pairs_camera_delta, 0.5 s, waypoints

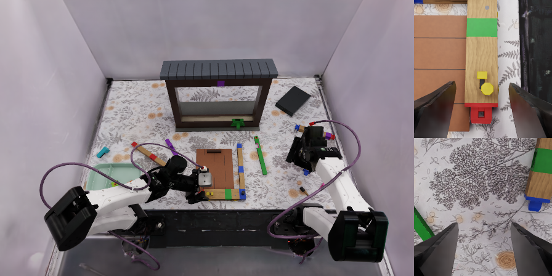R 357 94 948, 12 3 99, 92 37 -12, 56. L 1 203 910, 87 25 42, 0 86 -52, 58. Camera 949, -2 -51 -86

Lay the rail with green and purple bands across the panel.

R: position x=+83 y=-13 z=+27 rotation rx=+12.3 ry=+13.8 rz=+0.6 grip=+1 | L: position x=+1 y=-1 z=+0 rotation rx=+0.2 ry=+0.2 rz=-0.1 grip=-1
